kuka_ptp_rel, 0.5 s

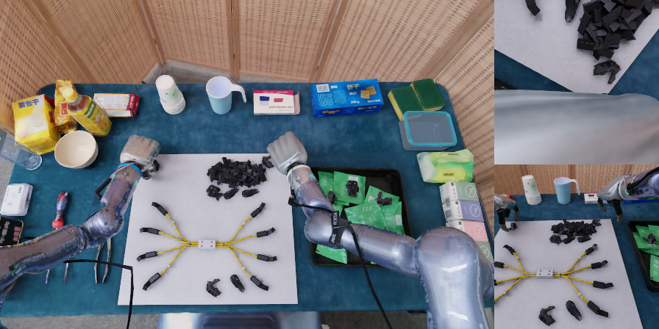R joints 69 -89 13 -73 -15 39 -76, 531 -135 69, 0 0 -100, 85 53 0, 66, tips -27 79 130, -38 136 140, -48 81 99, -53 75 77, -67 75 62. L joints -60 -93 -14 -59 16 34 61, 541 260 23, 0 0 -100, 98 -19 0, 57, tips 0 82 130, 15 130 149, 21 86 90, 34 80 75, 51 84 68. Camera 222 -29 840, 37 1 -93, 1 -100 0

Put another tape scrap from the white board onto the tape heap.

R: PTP_REL {A1 -8.69, A2 5.70, A3 0.76, A4 -5.65, A5 -11.30, A6 -1.93, A7 4.36}
R: GRIP(65.4)
L: PTP_REL {A1 0.06, A2 -1.01, A3 -0.02, A4 1.10, A5 0.11, A6 0.05, A7 -0.15}
L: GRIP(40.1)
L: SET_thumb({thumb_x -0.4, thumb_y 2.2, thumb_z -2.4})
L: SET_index({index_x 0.4, index_y -6.4, index_z -1.1})
